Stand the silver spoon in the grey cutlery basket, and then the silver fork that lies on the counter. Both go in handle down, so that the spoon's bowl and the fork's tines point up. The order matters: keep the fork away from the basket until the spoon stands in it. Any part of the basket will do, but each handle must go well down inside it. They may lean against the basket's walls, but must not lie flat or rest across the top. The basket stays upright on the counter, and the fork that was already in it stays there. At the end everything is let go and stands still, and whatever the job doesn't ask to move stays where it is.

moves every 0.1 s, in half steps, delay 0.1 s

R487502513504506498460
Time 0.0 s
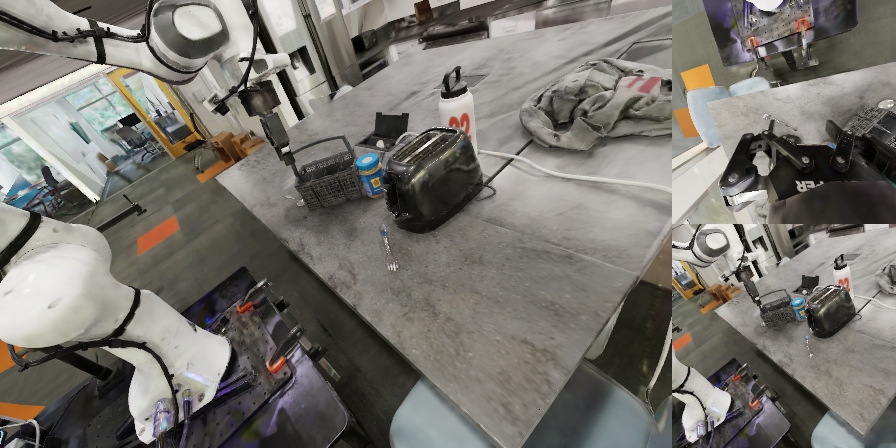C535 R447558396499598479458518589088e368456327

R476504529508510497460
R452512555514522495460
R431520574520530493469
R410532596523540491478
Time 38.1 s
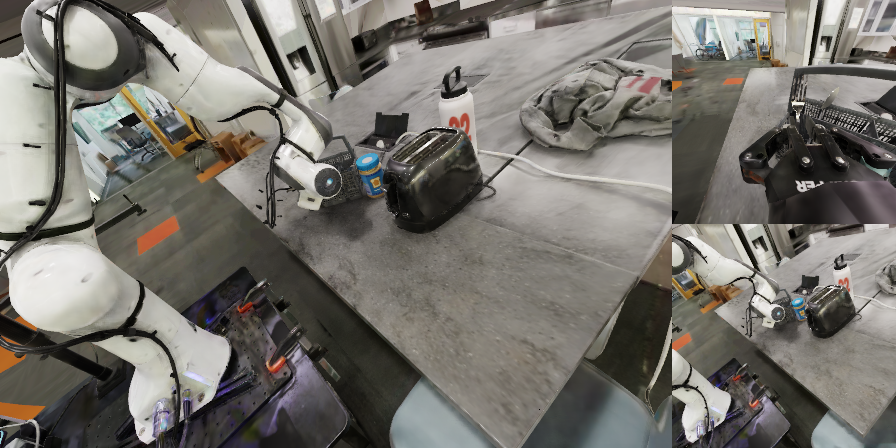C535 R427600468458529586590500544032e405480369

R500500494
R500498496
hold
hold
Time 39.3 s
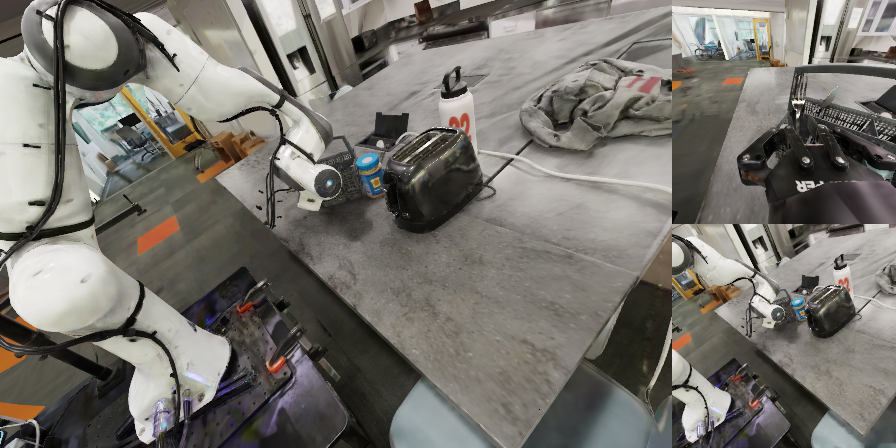C535 R427600468458530586590500544032e406480369

hold
hold
R505486488
R512474475
R525448448
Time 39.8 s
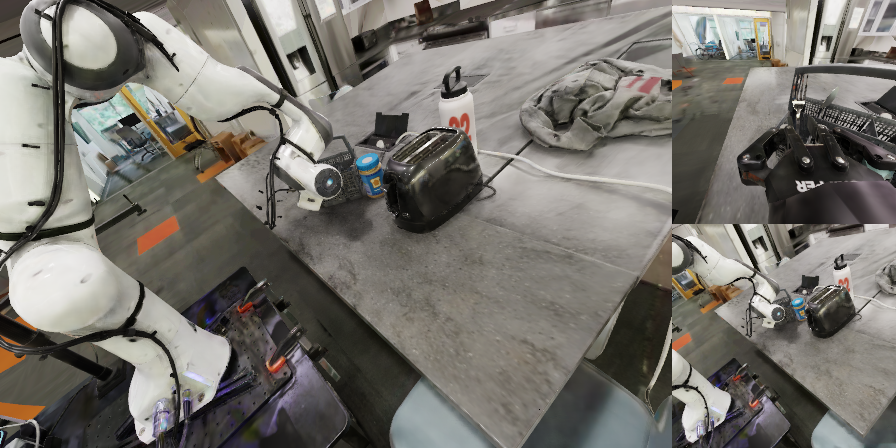C535 R427599467458530585589499545032e405478367

R535424424
R542408411
R540400406500504506500
R529414422500504506500
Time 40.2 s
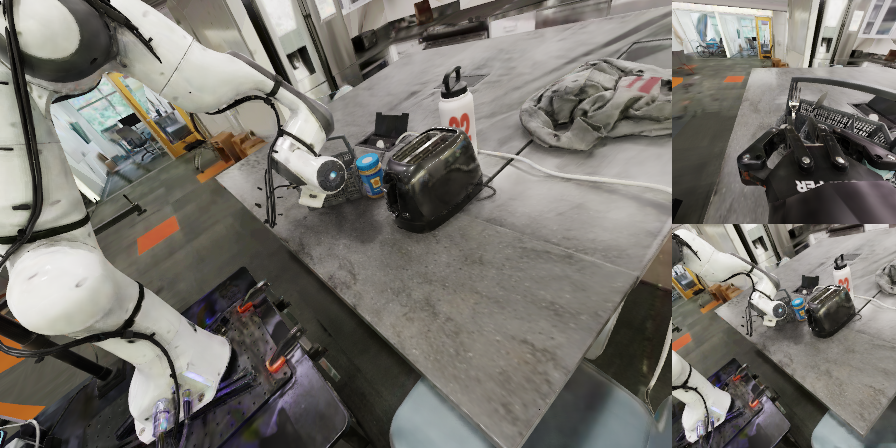C535 R434590456458530585589497545032e404473360

R516430439500502506500
R502456464500502506500
R495476484499500508500
R492490495499500508500
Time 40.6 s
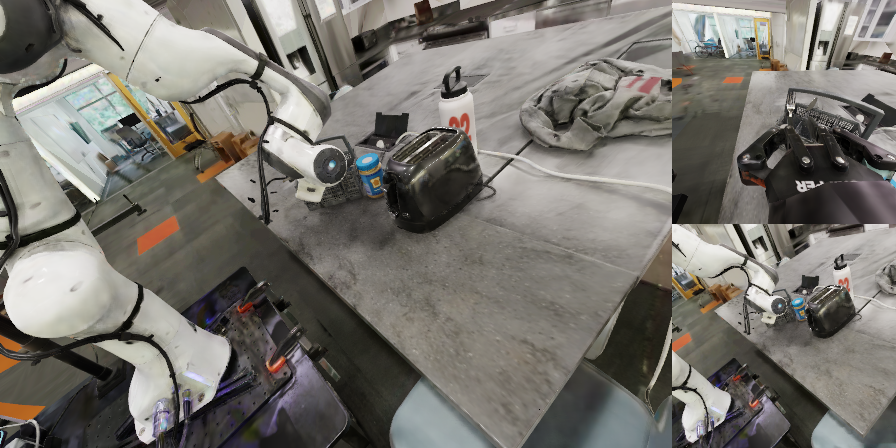C535 R437581449459530586590497544032e401468353

R496496500499500508500
R498498500500500506500
R500498502500500506500
hold
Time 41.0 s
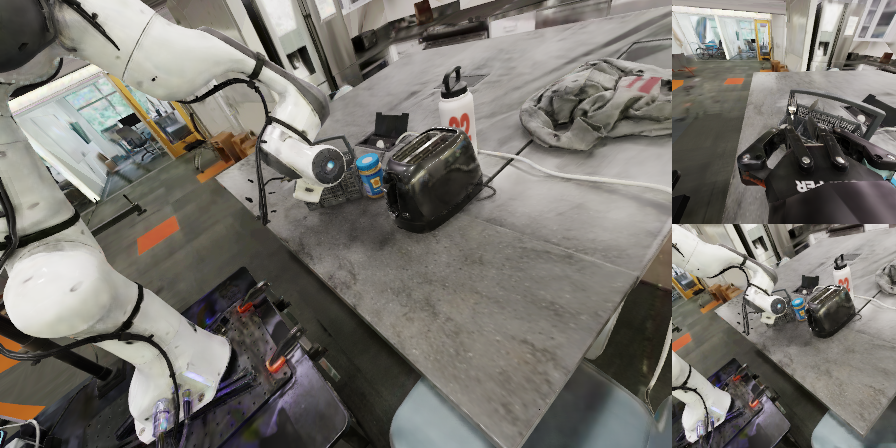C535 R436581448458529586590498544032e401467352

hold
hold
R500502502
R500504504
